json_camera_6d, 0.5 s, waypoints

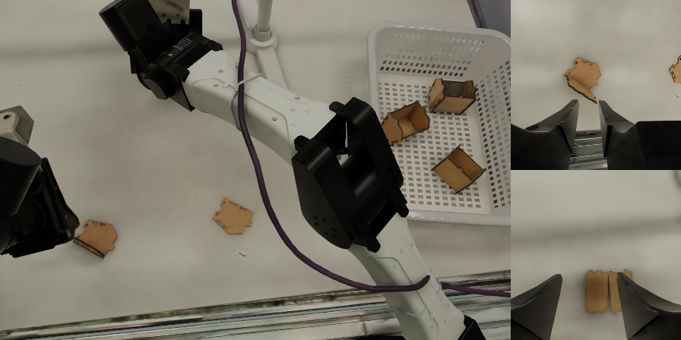R -145 -200 772, -9 -53 84, 99 1 11, 61. L -253 65 593, 1 -18 98, 97 -25 -6, 22. Camera 719, 9 -37 -93
{"right": {"position": [-0.145, -0.200, 0.772], "rotation": [0.066, -0.849, -0.524, 0.994, 0.011, 0.109], "gripper": 0.061}, "left": {"position": [-0.253, 0.065, 0.593], "rotation": [-0.253, -0.953, -0.167, 0.967, -0.247, -0.058], "gripper": 0.022}}

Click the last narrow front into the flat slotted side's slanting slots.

{"right": {"position": [-0.142, -0.205, 0.805], "rotation": [0.067, -0.850, -0.522, 0.996, 0.026, 0.086], "gripper": 0.061}, "left": {"position": [-0.248, 0.060, 0.598], "rotation": [-0.128, -0.953, -0.274, 0.990, -0.107, -0.090], "gripper": 0.022}}
